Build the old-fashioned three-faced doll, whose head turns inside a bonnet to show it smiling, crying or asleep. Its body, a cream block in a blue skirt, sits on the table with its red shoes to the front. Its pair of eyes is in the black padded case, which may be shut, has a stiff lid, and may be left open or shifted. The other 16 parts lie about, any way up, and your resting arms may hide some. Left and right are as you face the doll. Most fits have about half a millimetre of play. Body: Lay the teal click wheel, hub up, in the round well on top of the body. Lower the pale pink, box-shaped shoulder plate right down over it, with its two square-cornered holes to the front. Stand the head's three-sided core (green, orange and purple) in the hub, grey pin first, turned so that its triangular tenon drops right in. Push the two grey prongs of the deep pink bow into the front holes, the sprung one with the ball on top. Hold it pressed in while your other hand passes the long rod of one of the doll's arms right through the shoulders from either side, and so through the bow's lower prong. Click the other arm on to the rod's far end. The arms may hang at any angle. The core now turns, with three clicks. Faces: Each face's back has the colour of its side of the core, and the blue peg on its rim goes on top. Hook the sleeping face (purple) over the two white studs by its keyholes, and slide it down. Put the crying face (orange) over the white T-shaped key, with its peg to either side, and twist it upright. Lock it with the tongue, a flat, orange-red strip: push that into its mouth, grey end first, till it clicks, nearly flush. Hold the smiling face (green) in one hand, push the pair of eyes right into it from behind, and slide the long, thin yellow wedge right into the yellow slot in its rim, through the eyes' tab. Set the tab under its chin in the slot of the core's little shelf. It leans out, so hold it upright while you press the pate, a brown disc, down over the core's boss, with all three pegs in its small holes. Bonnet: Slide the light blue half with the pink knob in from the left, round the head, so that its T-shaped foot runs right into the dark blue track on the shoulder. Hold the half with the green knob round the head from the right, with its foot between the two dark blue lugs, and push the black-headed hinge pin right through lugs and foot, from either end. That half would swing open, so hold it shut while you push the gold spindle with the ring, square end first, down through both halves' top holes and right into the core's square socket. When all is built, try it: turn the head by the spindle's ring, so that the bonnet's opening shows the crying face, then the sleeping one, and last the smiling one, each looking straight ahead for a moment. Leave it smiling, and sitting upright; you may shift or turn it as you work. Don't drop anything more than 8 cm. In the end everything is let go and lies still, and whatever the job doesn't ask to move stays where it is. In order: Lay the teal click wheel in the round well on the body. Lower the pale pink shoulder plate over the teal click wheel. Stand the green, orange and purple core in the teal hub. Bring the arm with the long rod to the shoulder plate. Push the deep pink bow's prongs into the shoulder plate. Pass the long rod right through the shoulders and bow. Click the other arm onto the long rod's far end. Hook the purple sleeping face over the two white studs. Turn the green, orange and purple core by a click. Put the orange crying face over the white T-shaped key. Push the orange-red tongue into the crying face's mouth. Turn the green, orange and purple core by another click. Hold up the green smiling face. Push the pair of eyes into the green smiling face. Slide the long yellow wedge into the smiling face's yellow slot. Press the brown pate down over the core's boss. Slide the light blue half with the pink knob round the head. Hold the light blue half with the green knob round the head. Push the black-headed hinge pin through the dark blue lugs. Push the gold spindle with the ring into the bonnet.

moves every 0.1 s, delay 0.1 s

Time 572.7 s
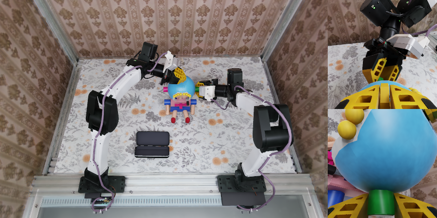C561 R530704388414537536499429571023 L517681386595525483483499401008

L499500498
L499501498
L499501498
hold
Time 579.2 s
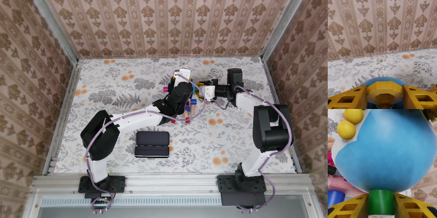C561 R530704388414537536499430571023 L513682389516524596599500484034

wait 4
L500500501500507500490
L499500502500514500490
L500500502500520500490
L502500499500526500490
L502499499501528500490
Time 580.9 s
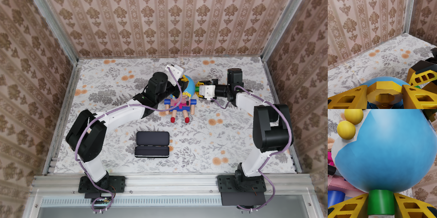C561 R530704388415538536501431573023 L514682389565526571574499433034

L502500494503529499490
L503500495503529499490
L503500495502528499490
L503499496502521500490
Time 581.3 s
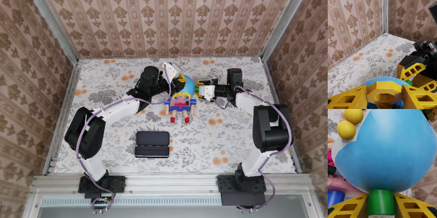C561 R529704388415538536500431572023 L514682389581525553555499416034

L503499496502514500490
L503499496502508500490
L501499498502505500490
L500499499502503500490
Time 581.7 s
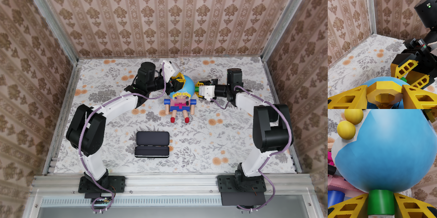C561 R529704388415537536500430572023 L515682388587525543544499410034

L500499500501503500490
hold
hold
hold
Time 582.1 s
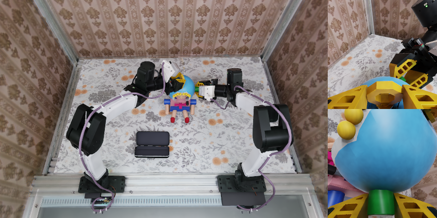C561 R529704388415537536499430571023 L515682388588524541542500409034

hold
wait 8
L501500500501507500490
L501500499501514500490
L501500498501520500490
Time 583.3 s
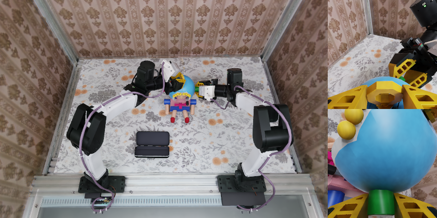C561 R529704388415537536499430571023 L515682388590524537539499408034

L502500496501522500490
L502500496501523500490
L501500495502524500490
L500500495502524500490
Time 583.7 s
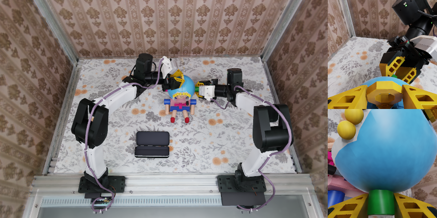C561 R529704388415538536500431572023 L515682388596524516517498401034

L500500495502524500490
L500500495502523500490
L499500494502523500490
L498500494502516499490
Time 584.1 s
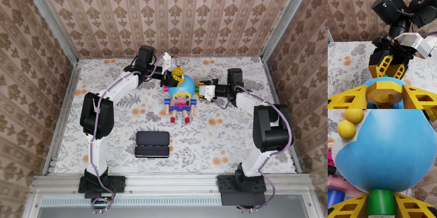C561 R530704388415538536500431572023 L516682388597524492492497400034

L497500495503509499490
R498500499 L497501496503504499490
L498500497502502500490
L498500499
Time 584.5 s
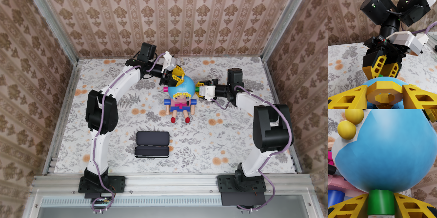C561 R530704388414537536499430571023 L516682387596524483482498402034

L498500499
hold
hold
L499500499500500500527
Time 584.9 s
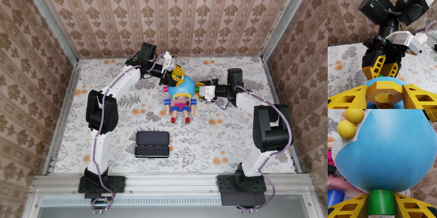C561 R530704388414537536499429571023 L516682387595524482481500402034

L500500499500500500527
L500500499500500500524
L499502498
L498503498496500501500
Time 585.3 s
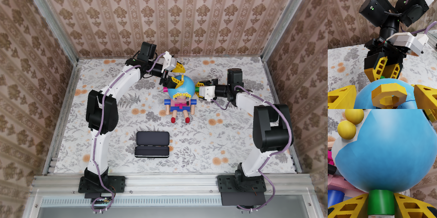C561 R530704388414537536498429570023 L516681387596523482481503402060

L499503498496500501500
L499503497496500501500
L499503497497500501500
L501502497497492501500
L503502497496485501500
L502497499498478500500
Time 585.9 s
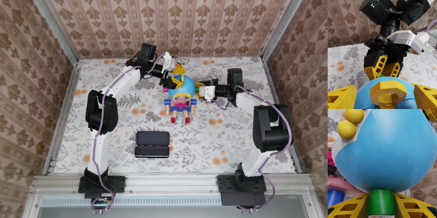C561 R530704388414537536499429571023 L515684387596524484484501401060

L505484502502474499500
L506485504501472498500
L505485508502471497500
L503485510502470497500
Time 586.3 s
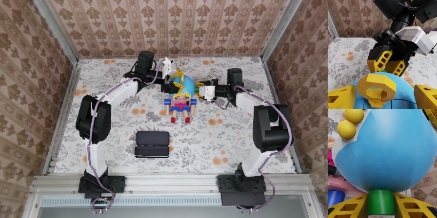C561 R530704388414537536499430571023 L516685385596526505505499400060

L502485510502470497500
L500484510502469497500
L499484510503469497500
L497484510503468496500
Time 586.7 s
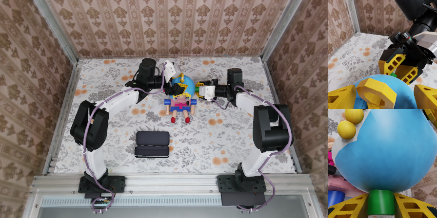C561 R530704388414538536499430572023 L517685386592527529531499405060

L495484510503468496500
L493484510503468496500
L492484509503468496500
L490484509503467495500
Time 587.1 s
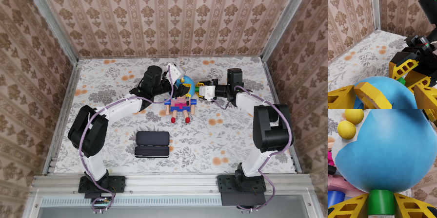C561 R530704388414538536499430572023 L518685387581529551554500416060

L489484509504467495500
L487484509504467495500
L486484508504467495500
L485484508504466495500
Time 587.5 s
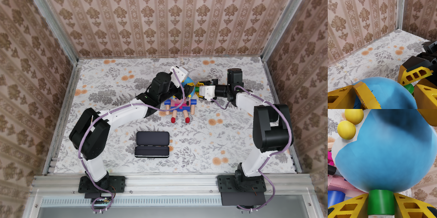C561 R530704388414538536499430572023 L519685388567529569571501430060

L485485508504466495500
L485485510504466495480
L486487511503466495480
L486492511502466496489
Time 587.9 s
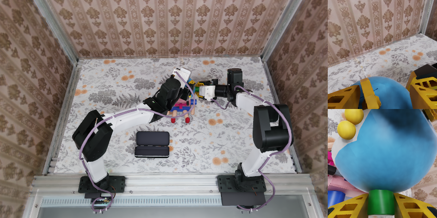C561 R530704388414538536499430572023 L517683388543526586589502454046

L487495507501466497500
L487497505501474497500
L486498503501482498500
L486498502501488499500
